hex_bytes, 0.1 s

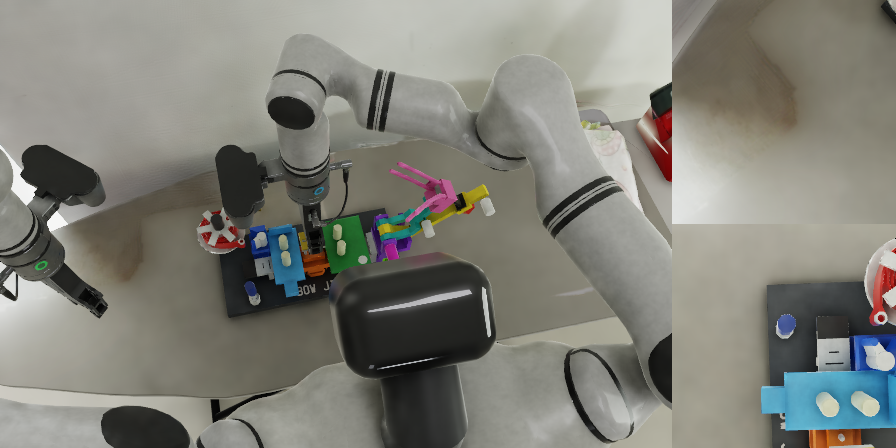R -36 758 388, 0 100 0, -22 0 97, 29. L -340 737 278, 0 100 0, 88 0 -48, 33. Camera 870, 0 88 48, 100 0 0

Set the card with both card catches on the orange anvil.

801804808800800800FFF800800800800800800751
